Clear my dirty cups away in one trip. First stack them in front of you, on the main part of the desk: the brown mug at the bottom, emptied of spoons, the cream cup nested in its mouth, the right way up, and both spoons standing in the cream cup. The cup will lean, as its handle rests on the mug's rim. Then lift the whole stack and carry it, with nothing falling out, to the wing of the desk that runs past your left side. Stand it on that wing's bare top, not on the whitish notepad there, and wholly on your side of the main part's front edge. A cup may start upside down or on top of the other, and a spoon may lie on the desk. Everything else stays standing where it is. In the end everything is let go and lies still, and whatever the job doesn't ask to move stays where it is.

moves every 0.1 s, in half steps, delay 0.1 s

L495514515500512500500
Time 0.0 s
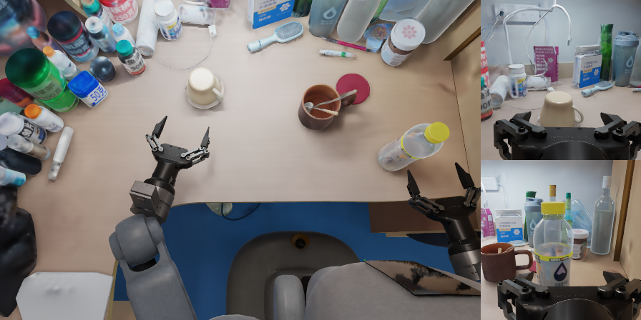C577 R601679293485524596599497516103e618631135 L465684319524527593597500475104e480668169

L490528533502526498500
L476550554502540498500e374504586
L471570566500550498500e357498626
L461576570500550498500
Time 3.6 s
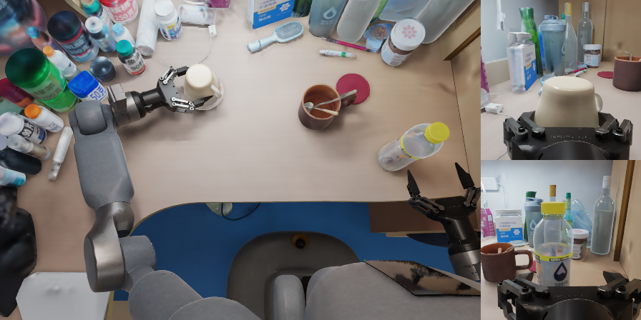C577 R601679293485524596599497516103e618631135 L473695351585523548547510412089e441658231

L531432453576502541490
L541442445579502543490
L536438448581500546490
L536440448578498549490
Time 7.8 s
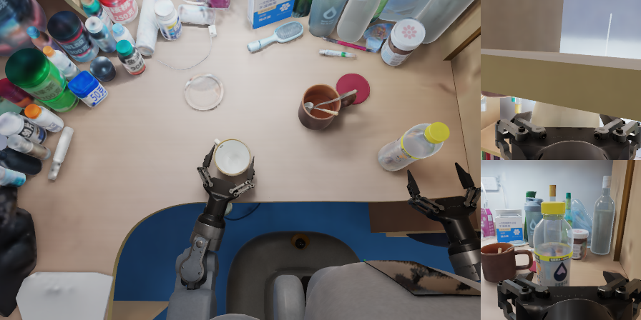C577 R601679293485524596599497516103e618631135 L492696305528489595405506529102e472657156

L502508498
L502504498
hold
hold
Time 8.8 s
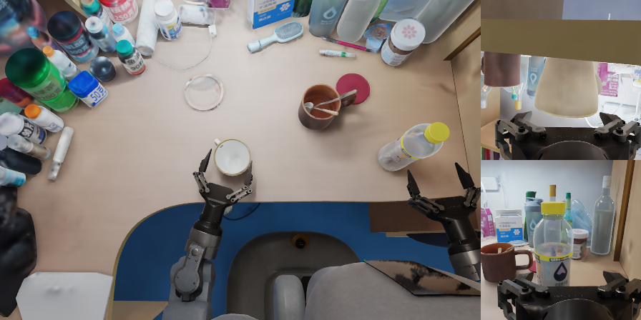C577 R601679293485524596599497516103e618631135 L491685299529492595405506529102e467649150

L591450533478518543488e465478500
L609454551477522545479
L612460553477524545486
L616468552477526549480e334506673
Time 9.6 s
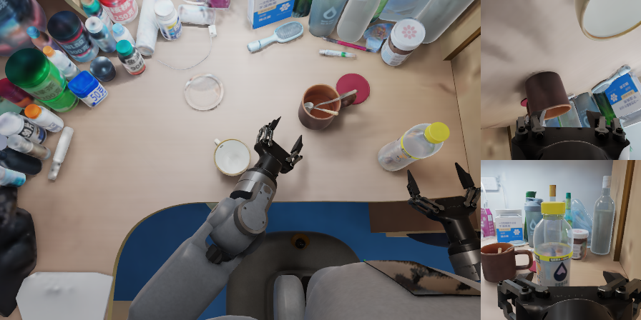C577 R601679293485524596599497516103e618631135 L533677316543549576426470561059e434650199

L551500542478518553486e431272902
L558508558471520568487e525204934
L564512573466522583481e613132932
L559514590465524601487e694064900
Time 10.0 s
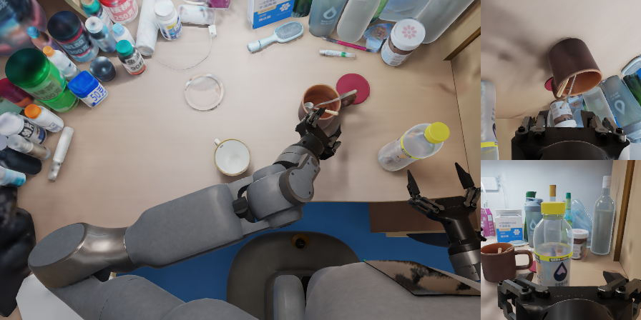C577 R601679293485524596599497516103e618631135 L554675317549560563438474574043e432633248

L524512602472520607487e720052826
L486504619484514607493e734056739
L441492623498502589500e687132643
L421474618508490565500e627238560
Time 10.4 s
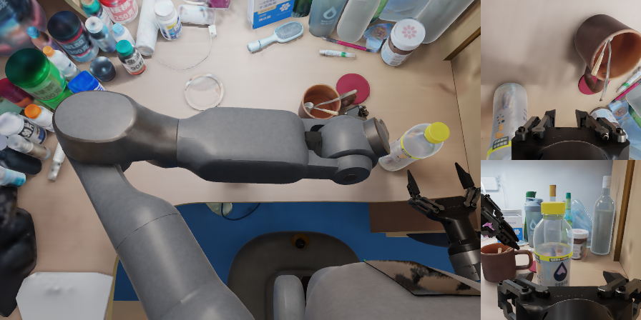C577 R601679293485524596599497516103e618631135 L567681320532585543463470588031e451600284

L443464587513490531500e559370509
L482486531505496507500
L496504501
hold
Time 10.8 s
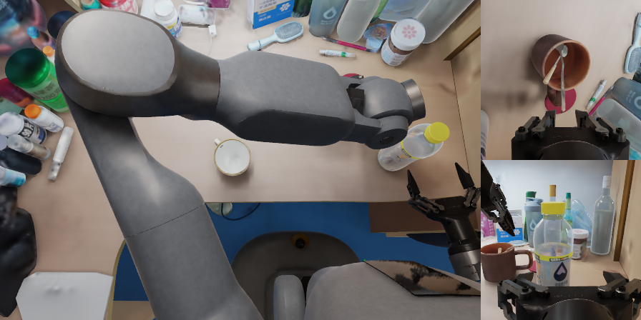C577 R601679293485524596599497516103e618631135 L560676332518586549463460584031e463575290

hold
hold
L503518507500502500500
L504538513500504500500
L505552519e529494509
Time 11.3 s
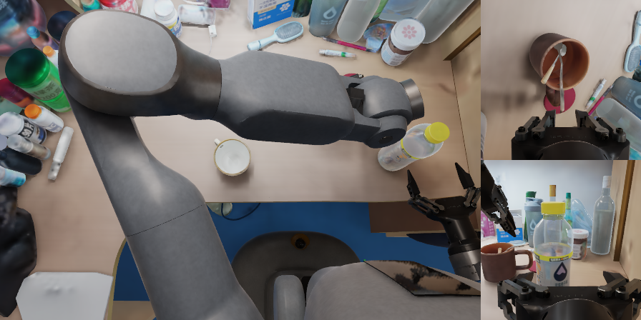C577 R601679293485524596599497516103e618631135 L560680333519585549465460584031e465576291

L508552524e541484512
L507536528
L503532525
L504520511500500500469e522488504
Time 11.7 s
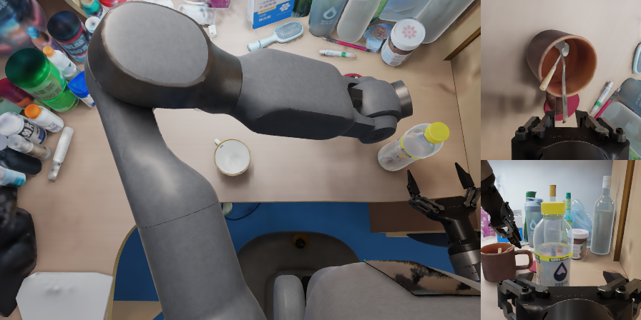C577 R601679293485524596599497516103e618631135 L562688337519585548465460585031e471576293

L500508502500500500469e516480501
L501496504502502500480
L500498502500500498494
L500498500500500498494
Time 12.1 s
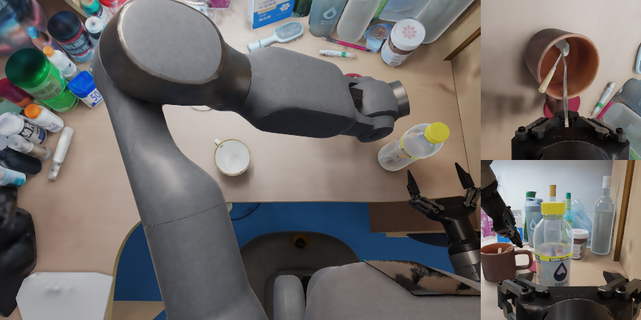C577 R601679293485524596599497516103e618631135 L562689338519585548465460585007e473575293

L500498500500500500494
hold
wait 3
L504472501
L510444502
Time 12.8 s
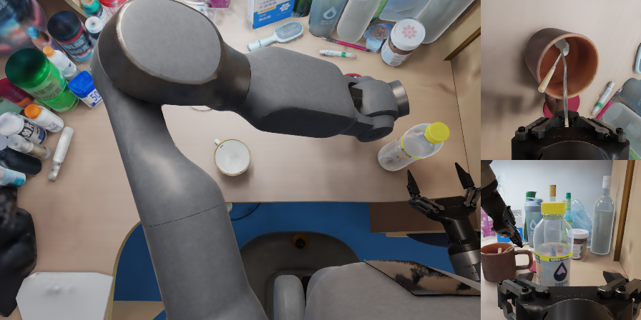C577 R601679293485524596599497516103e618631135 L562688337518586548465460585007e473571292

L517416505e514420478
L516408503e520406471
L509398506502498498494
L498400502500492498494
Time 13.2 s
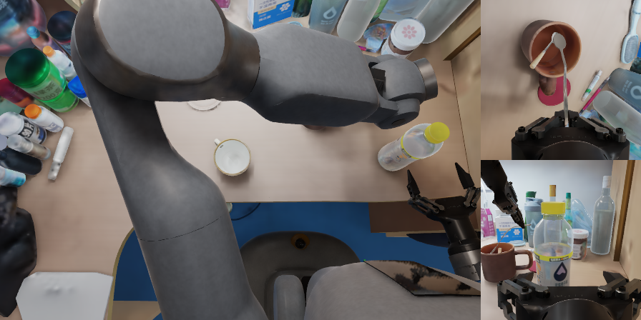C577 R601679293485524596599497516103e618631135 L564670338519586548464461584007e474557287

L461406493497474495494e481422450
L427414486494456491494e472414434
L397440483494446489494
L382464476492440488494
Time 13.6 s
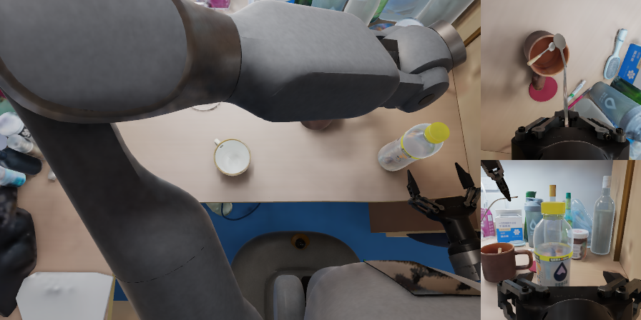C577 R601679293485524596599497516103e618631135 L551653336510587548438468571007e467544277

L376488469490438490494
L379494471490438488494
L379504471490438488494
L379508473490436488494
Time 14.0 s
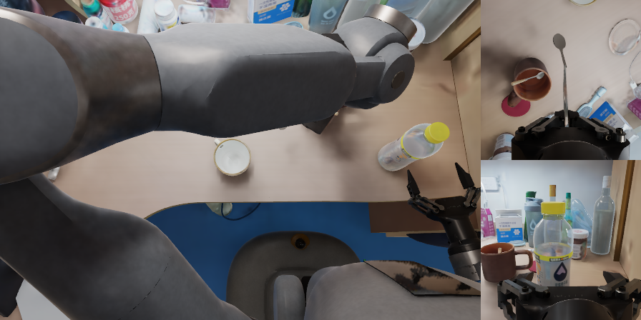C577 R601679293485524596599497516103e618631135 L525652330496591542409479537007e454541266

L379516471488436488494
L379520471490436488494e418544460
L379532471490436488494e414558462
L382546468488438486494
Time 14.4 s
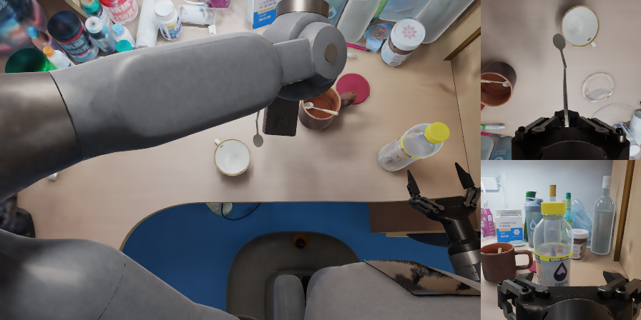C577 R601679293485524596599497516103e618631135 L500656324487594531401490491007e440547257

L385558471488440488494
L391562476490442488494
L428558485493462493494
L461552491494480497494e478538498
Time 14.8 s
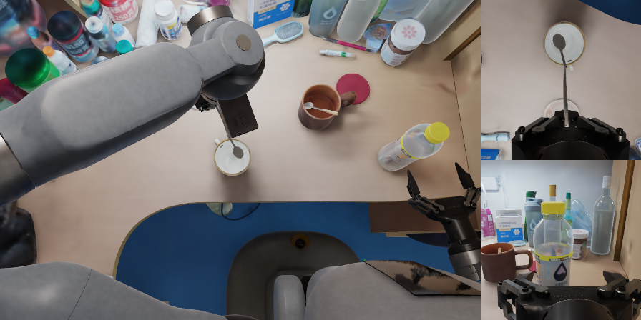C577 R601679293485524596599497516103e618631135 L479667319485597519410495456007e429556250

L487530495498492498494e489526504
L494512499
hold
hold
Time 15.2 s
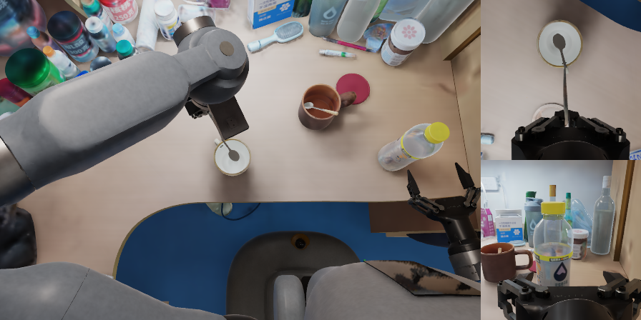C577 R601679293485524596599497516103e618631135 L477671318486597518412496453007e427560250

hold
L500526500
L500552498502500502494
L499568492
L502568490500502502494
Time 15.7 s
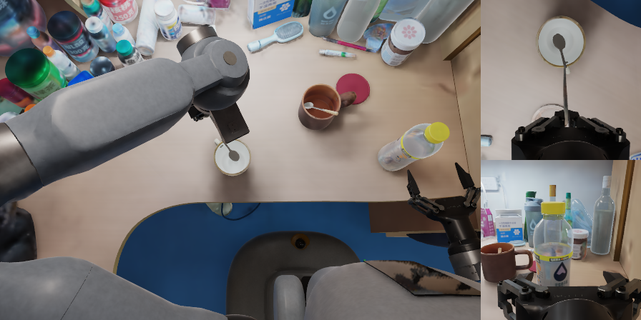C577 R601679293485524596599497516103e618631135 L477679319485597520412496453007e427562253

L499560492e500532522
L501550492e499532518
L503538496
L500528500
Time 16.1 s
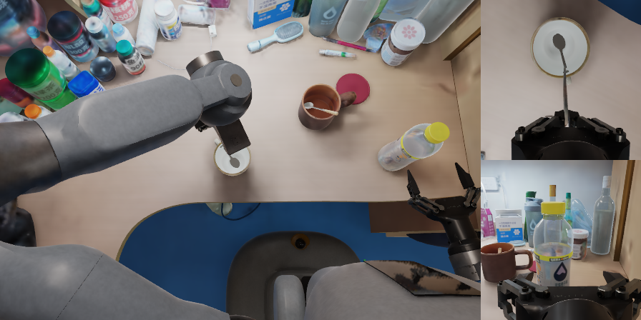C577 R601679293485524596599497516103e618631135 L478689318485597520412495453007e428567257

L498516502500500500524
L498506500498500500524
L498502502498500500519
L500502502500500500506
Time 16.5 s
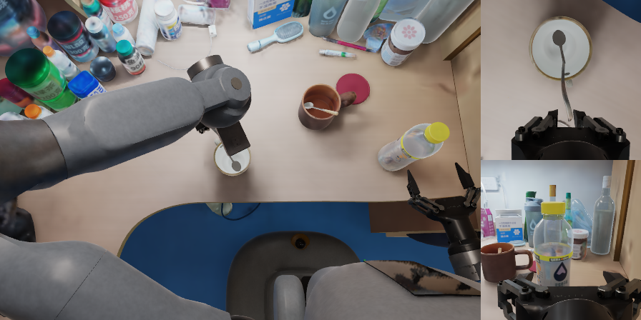C577 R601679293485524596599497516103e618631135 L477691318485597519412495453028e428568258

hold
hold
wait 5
L503472492
L508444487
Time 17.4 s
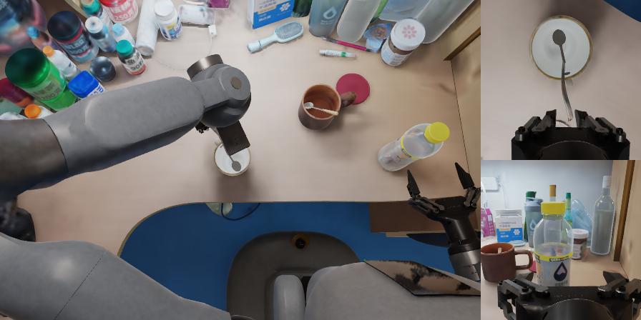C577 R601679293485524596599497516103e618631135 L477690317484597519412495453029e428567257

L546432494497494485500
L578434496493486470500
L598460510490478455500e484528489
L610486518487472447500e484550501
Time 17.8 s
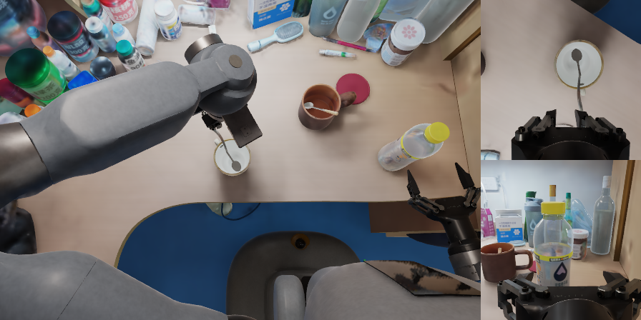C577 R601679293485524596599497516103e618631135 L493678316503599513417510445029e426567254

L609502518484470444500
L608500520486470444500
L606500520486470444500
L609500516484470444500
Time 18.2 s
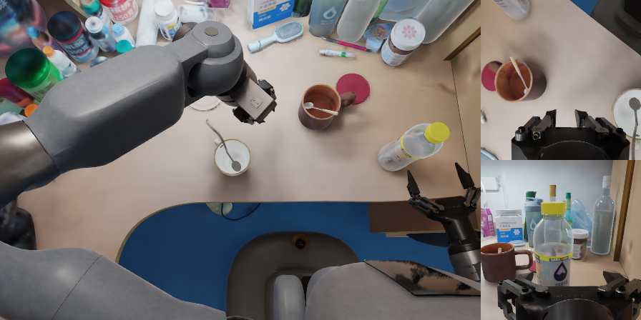C577 R601679293485524596599497516103e618631135 L518677319542590507441534427029e424578256

L605502515483472448500e495570513
L603502515485474450500e497576514
L581504513487480459500
L556504506491486472500
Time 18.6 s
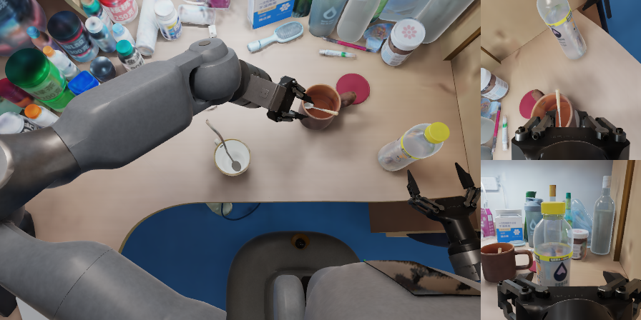C577 R601679293485524596599497516103e618631135 L540677321570570509469541414029e423588258

L527502507496492487500
L506502501
hold
hold
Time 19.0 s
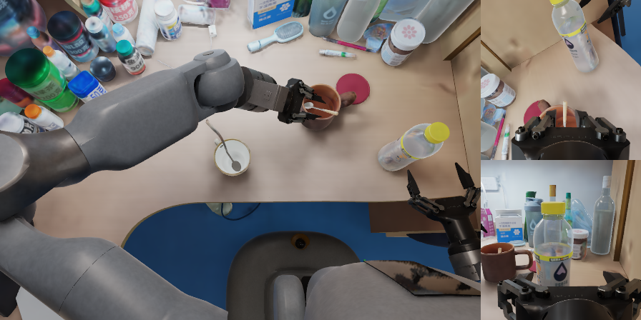C577 R601679293485524596599497516103e618631135 L543677322574567510474542413029e425592261

hold
L514514503500498498500
L529528505501498496500
L538540501
L538542505500498498500
L534538504
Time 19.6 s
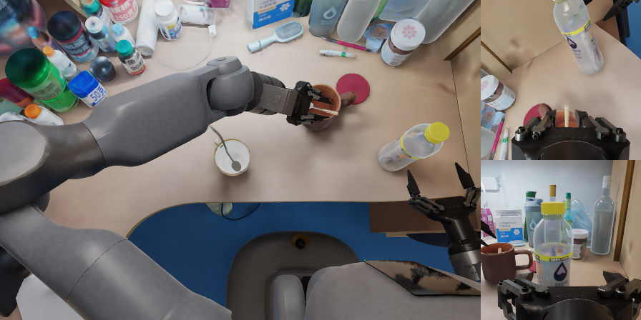C577 R601679293485524596599497516103e618631135 L551683324576564512477543413029e428594265

L528534503
L513518505500500502470
L502506502500500502470
L496502501500500502481e497508495
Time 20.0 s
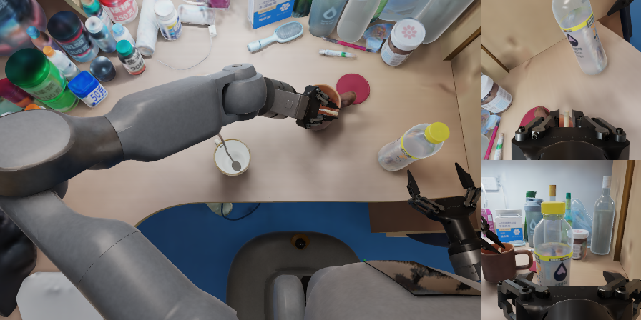C577 R601679293485524596599497516103e618631135 L554687324576564512477543413008e431597269

L498500502500500500493e497508495
L498502502500498500493
L498502502500498500493
hold
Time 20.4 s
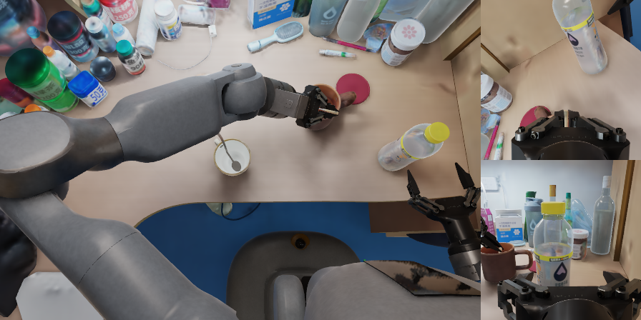C577 R601679293485524596599497516103e618631135 L554687324575565512477543413008e430597268

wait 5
L501474496
L503448494
L509416498
L511406494
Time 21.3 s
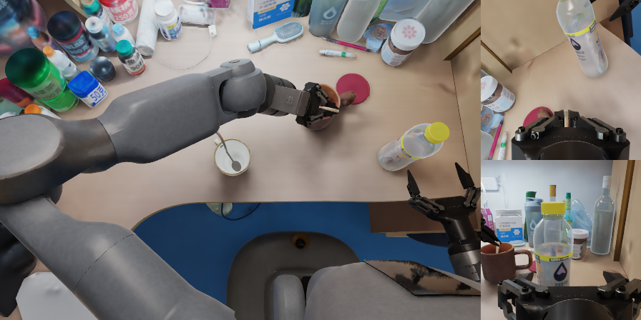C577 R601679293485524596599497516103e618631135 L554679323575565512477542412008e428594266

L506400491
L501400486e479488470
L475402473e463494446
L455406459498502498493
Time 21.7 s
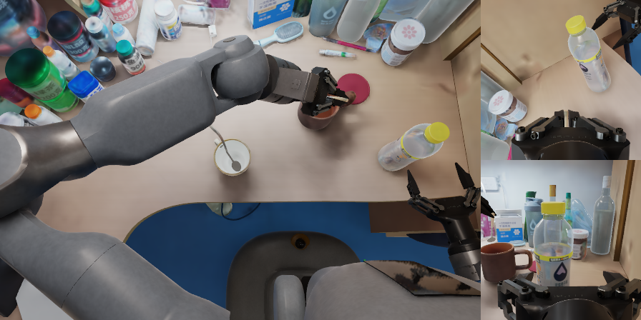C577 R601679293485524596599497516103e618631135 L552660320575565512477542412008e423590257

L429430446
L414448437498502498493
L403474429496502497493
L403488431496502497493e465530373
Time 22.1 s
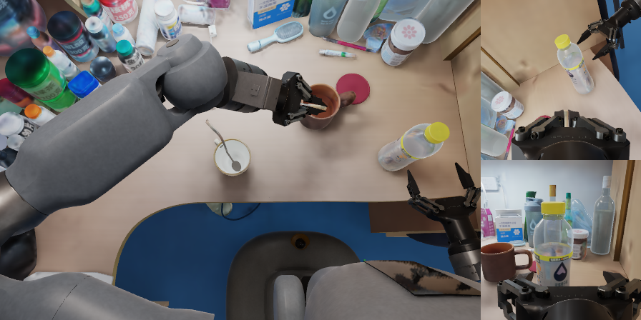C577 R601679293485524596599497516103e618631135 L533649308576565510477540411008e414591236

L403510431494502497493e474530375
L405524433
L414546439496500497493
L423562445
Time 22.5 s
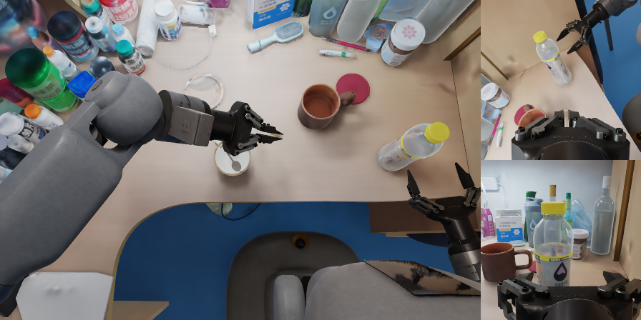C577 R601679293485524596599497516103e618631135 L513654295577564508477538410008e410595214

L452560465496500499493
L474548485
L493524495
L498508500
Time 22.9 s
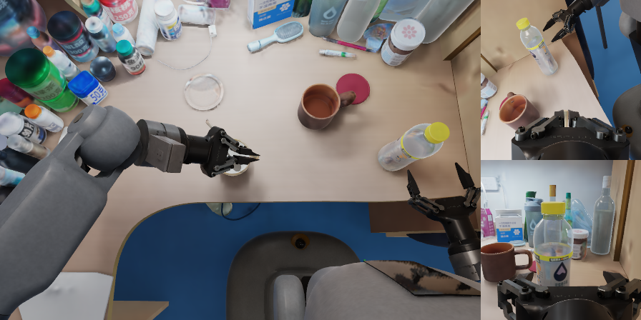C577 R601679293485524596599497516103e618631135 L506664290577564506477536410008e410595205

hold
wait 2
L502524500501502496493
L502550500499504494493
L500566498497502493493
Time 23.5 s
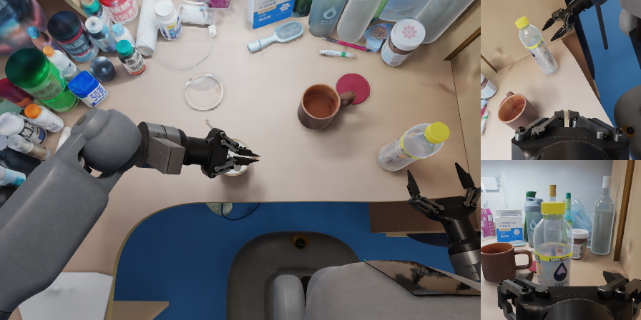C577 R601679293485524596599497516103e618631135 L506669290578562506477537410008e410595207

L500564502
L498558500
L498548500
L498536500
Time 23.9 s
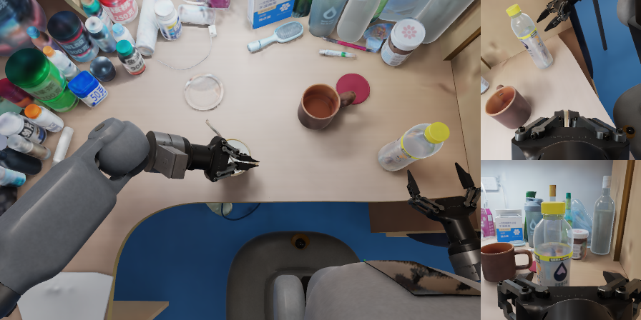C577 R601679293485524596599497516103e618631135 L506680290579561506477538410008e410595213

L498526498
L500512500498502498521
L500504500498502498521
L500502502500500500517
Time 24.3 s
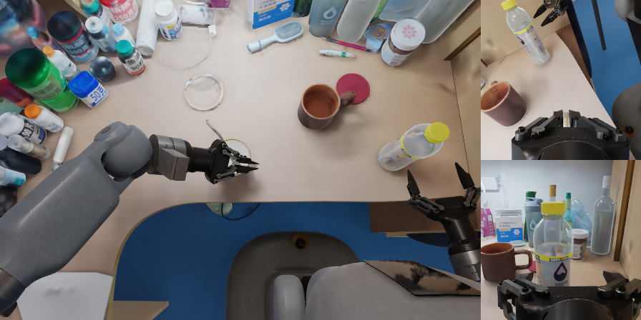C577 R601679293485524596599497516103e618631135 L506684290580560505477537410023e410595215

L500500498500500500505
L500500498
hold
hold
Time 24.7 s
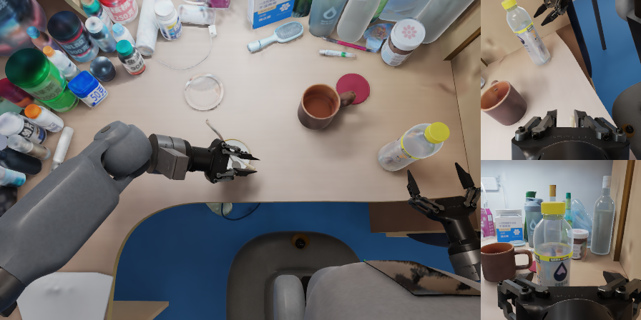C577 R601679293485524596599497516103e618631135 L506684290580560505477537410027e410595214

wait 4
L482486499
L462470497
L430470503495490507500
L410478502487482514500
L416508501478474522505
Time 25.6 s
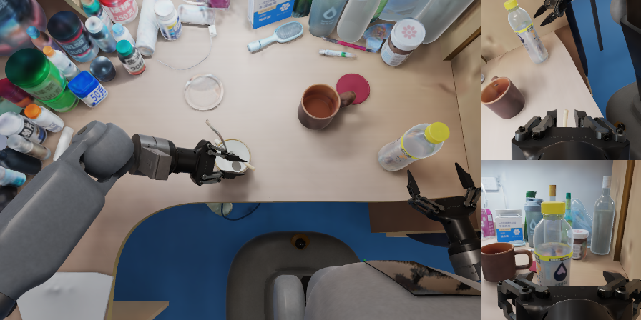C577 R601679293485524596599497516103e618631135 L494679288577564504480530407027e410595207

L431534499471468527505
L454532494476476520505
L470520496483484513500
L486510499493492507500
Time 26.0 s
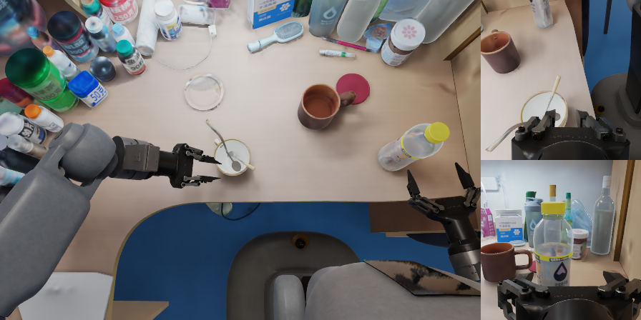C577 R601679293485524596599497516103e618631135 L483685287565576505495511401032e410595202

L495502503
hold
hold
L514516503
L528534501500496500500
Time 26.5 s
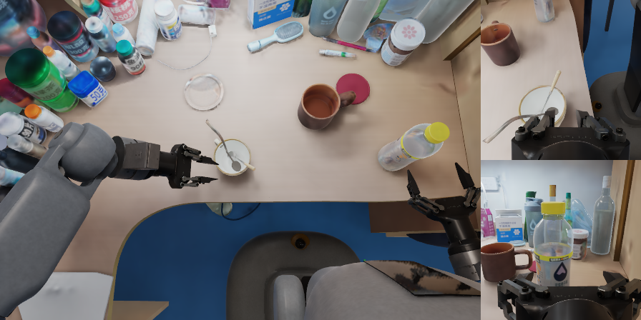C577 R601679293485524596599497516103e618631135 L483687288565576506496511401032e410595204

L539544497
L541546497
L537540499
L529536497
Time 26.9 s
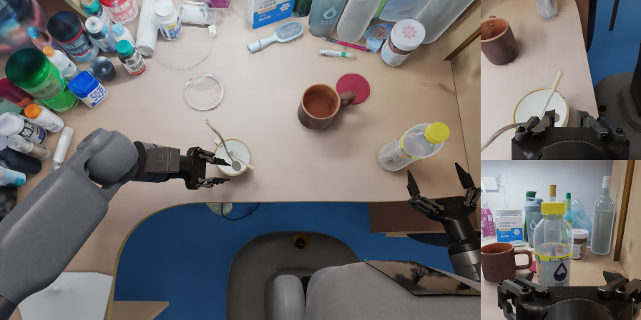C577 R601679293485524596599497516103e618631135 L491695287565576506497510401032e410595209

L514520501500500500467
L504508499500500500467
L498502502500498502478
L498502500500500502494
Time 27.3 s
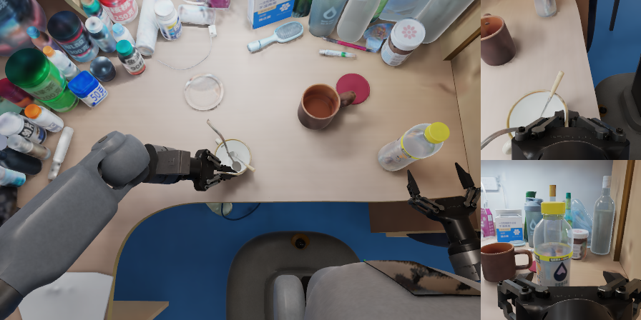C577 R601679293485524596599497516103e618631135 L494698288565576506497511401007e410595212

L498502500500500500494
L498502500500500500494
hold
hold
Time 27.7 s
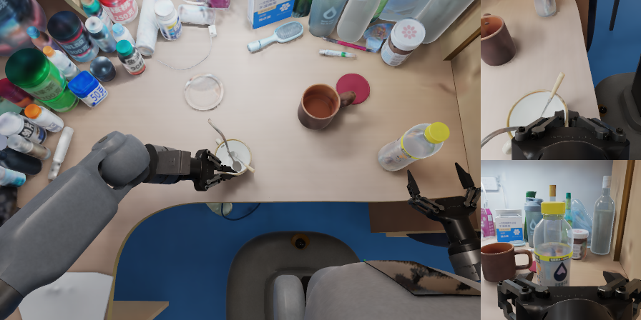C577 R601679293485524596599497516103e618631135 L494698288565576506497511401007e410595211

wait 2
L498472500
L498442500
L505408507
L510394510
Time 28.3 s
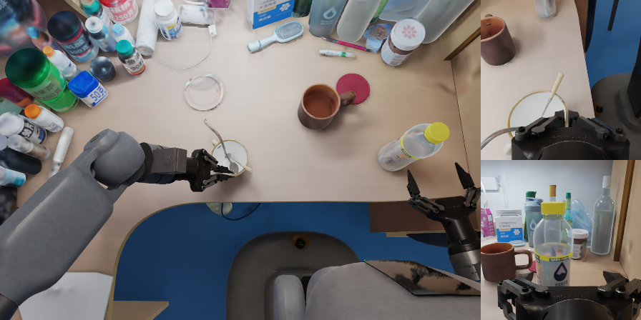C577 R601679293485524596599497516103e618631135 L492689286564577505498508400007e410595208

L522394526506498501494
L535398543506494503494
L559418574509490506494
L577442598511486508494
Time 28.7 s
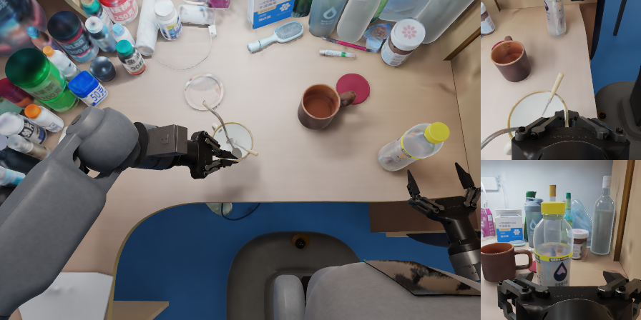C577 R601679293485524596599497516103e618631135 L497671296561579511505510401007e410595211

L596460597510484510494
L601470592510480512494
L613480580512478512494e528512635
L618486575514478513494e551434654
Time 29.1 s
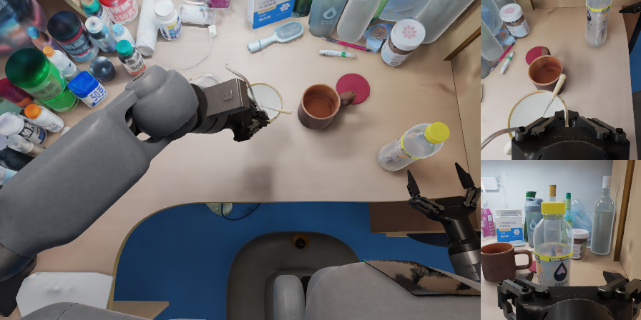C577 R601679293485524596599497516103e618631135 L516666316550583526521518404007e415590236

L630500555510476512494
L619506563514470523494e638326686
L621526541515468527494e665376683
L621544516516466525494e684442670
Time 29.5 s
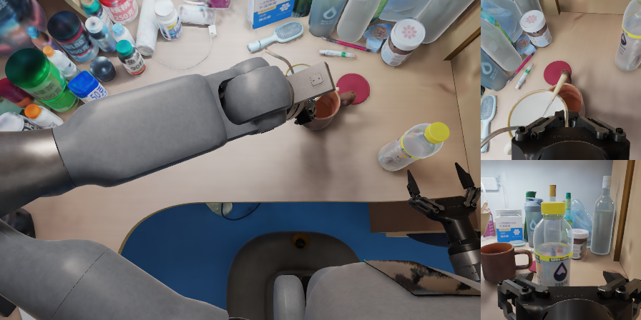C577 R601679293485524596599497516103e618631135 L541668325537584538536525410007e432576265

L594554497511476518494e650480625
L565556490506486511494e615496584
L529528495
L504500509
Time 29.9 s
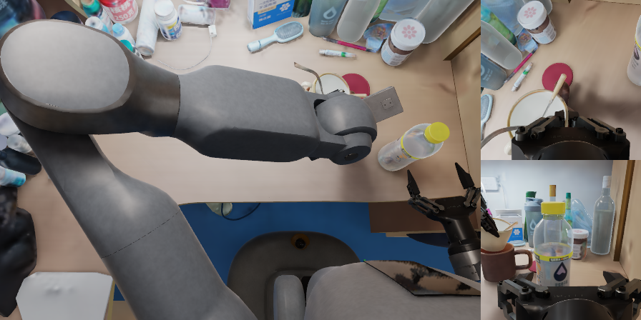C577 R601679293485524596599497516103e618631135 L553678324524586545543532416007e454570284

L505490507
L505492505
L505492505
L505492505
L505492505
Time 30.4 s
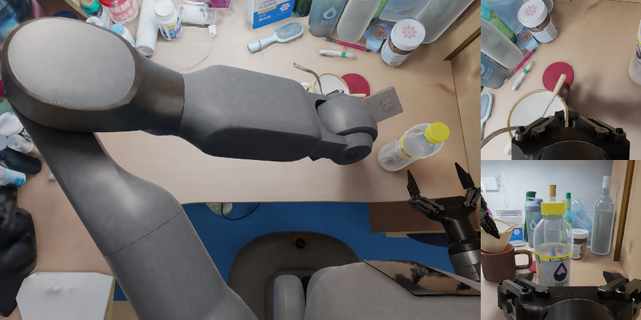C577 R601679293485524596599497516103e618631135 L553678324525585546543532416007e455571285

L504494503
L502496502
hold
hold
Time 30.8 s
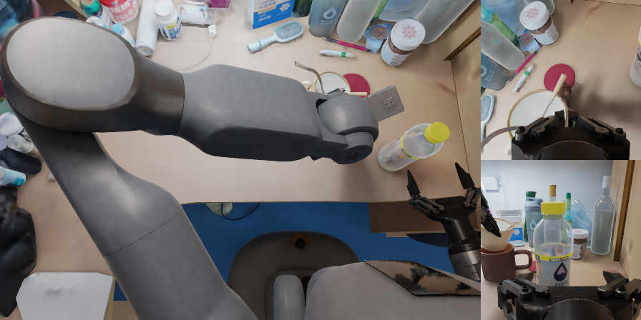C577 R601679293485524596599497516103e618631135 L554677325525585546544533416007e456570285

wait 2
L500516500502500500494
L500530500504502503494
L499542494503502507494e541486518
L499540496505500505494e552476518
L498528502505500505494
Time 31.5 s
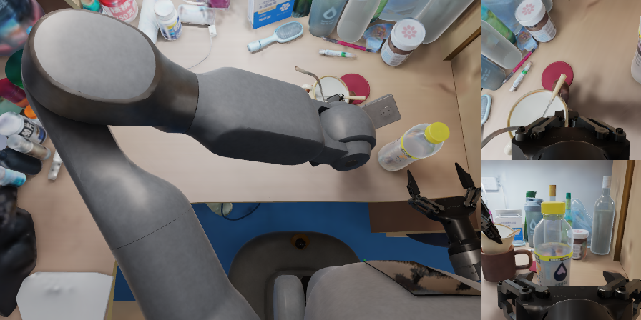C577 R601679293485524596599497516103e618631135 L554683325524584549542536417007e460570287

L494524501
L498516500500500502528e520488504
L499510496498502502528e516484501
L500502498500502500522
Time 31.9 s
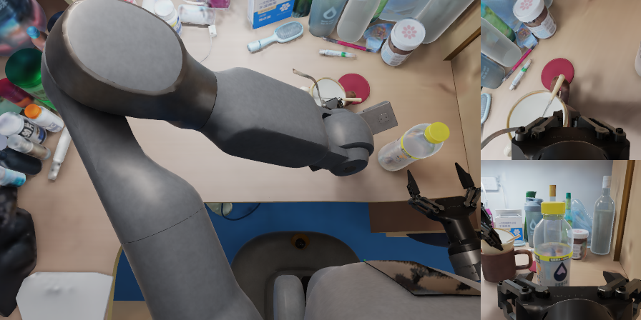C577 R601679293485524596599497516103e618631135 L554686325523584550541538417027e464568289

L496504499500500500507
L495506495
L495508493
L497506493
